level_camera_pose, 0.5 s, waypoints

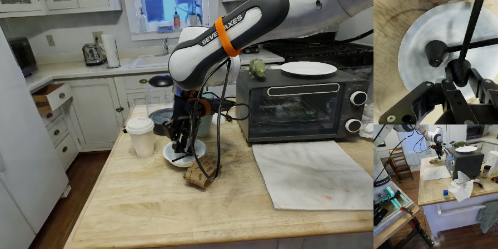R -50 373 586, -22 98 -4, -75 -20 -63, 28. Camera 424, -3 46 89, 100 7 0
R488593396478598496425480437028

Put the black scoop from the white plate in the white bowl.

R486594397477597498425481437000
